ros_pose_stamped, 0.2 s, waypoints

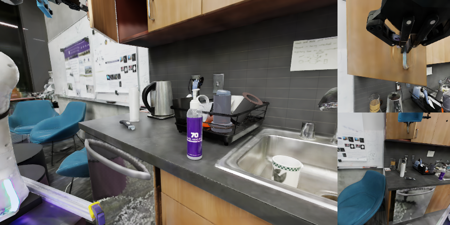R 517 160 608, 64 -68 -36, -73 -68 -1, 11. Camera -172 -570 240, 90 38 -19, 38 -92 -3
pose: {position: {x: 0.5172, y: 0.1597, z: 0.6076}, orientation: {x: 0.755, y: -0.330, z: 0.521, w: 0.222}}
gripper: {position: 0.0108}

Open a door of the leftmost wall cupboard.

pose: {position: {x: 0.5079, y: 0.2031, z: 0.6064}, orientation: {x: 0.764, y: -0.325, z: 0.511, w: 0.221}}
gripper: {position: 0.0000}
